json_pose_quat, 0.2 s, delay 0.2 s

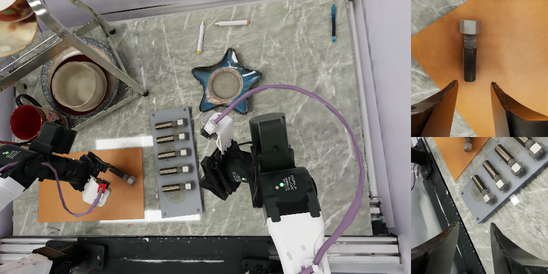R 274 -123 181, 5 85 -53, 70 -41 -58, 43. L 255 194 66, -22 -43 -88, -91 41 3, 45. Camera 304 -194 707, 10 15 -98, 3 -99 -14
{"right": {"position": [0.274, -0.123, 0.181], "rotation": [0.440, -0.814, -0.321, -0.203], "gripper": 0.043}, "left": {"position": [0.255, 0.194, 0.066], "rotation": [0.216, 0.529, -0.812, 0.121], "gripper": 0.045}}

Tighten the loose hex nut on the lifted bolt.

{"right": {"rotation": [0.440, -0.813, -0.322, -0.204], "gripper": 0.044}, "left": {"position": [0.257, 0.182, 0.058], "rotation": [0.234, 0.510, -0.814, 0.147]}}
